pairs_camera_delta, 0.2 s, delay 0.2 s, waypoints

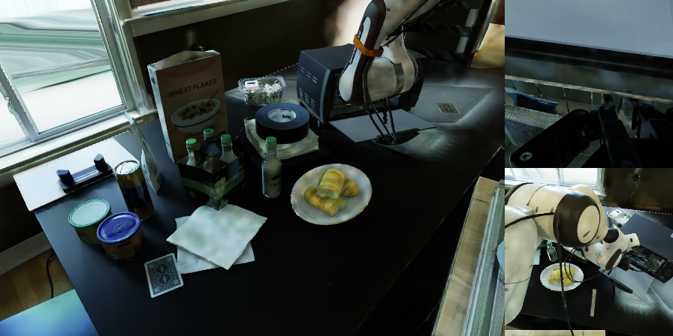R 334 -224 1061, 5 32 95, -93 35 -6, 17. Camera 545, -4 -80 -59

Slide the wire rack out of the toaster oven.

position x=+20 y=+41 z=-57 rotation rx=-0.5 ry=+0.2 rz=+0.0 grip=-1
